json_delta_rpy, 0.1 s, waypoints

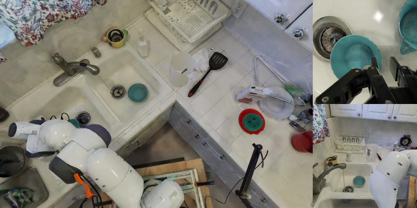R 413 517 -117, 3 -24 -97, -93 34 -11, 26. Camera 198 -41 1003, 28 -5 -96, -15 -99 0

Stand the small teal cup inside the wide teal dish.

{"arm": {"position": {"x": 4.1, "y": 5.8, "z": -23.9}, "rotation": {"roll": 1.2, "pitch": -2.0, "yaw": 1.3}, "grip": 0.29}}
